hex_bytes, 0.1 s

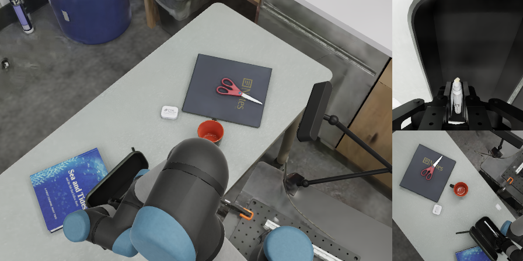R -184 1254 453, 38 81 45, -76 0 65, 10. Camera 1304, 0 86 51, 100 0 0

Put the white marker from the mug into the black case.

80980180A800800800FE9
